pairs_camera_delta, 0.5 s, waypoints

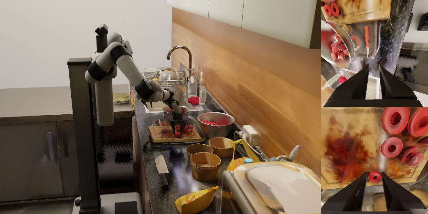R 100 153 1910, 0 94 33, 99 -5 14, 38. L -73 -3 2091, 29 88 37, -95 32 -1, 24. Camera 846, 0 -94 -34

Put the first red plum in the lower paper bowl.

R: position x=+2 y=-9 z=-2 rotation rx=+0.5 ry=-0.1 rz=+0.2 grip=-9 | L: position x=-25 y=-33 z=+7 rotation rx=-1.7 ry=-3.8 rz=+8.3 grip=-1
